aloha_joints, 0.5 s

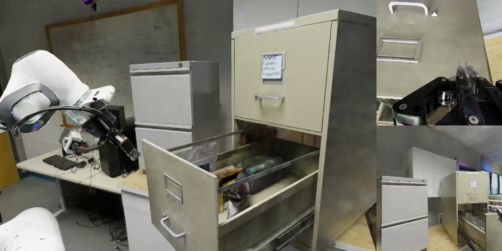R joints -22 -84 7 -157 3 110 3, 263 -70 412, 55 -26 -79, 38 93 -4, 0. Camera -176 -545 642, 81 53 -24, 53 -84 -5
[-0.387, -1.462, 0.129, -2.732, 0.054, 1.920, 0.049, 0.00]

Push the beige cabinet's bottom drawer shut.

[-0.395, -1.369, 0.106, -2.756, 0.066, 2.047, 0.055, 0.00]
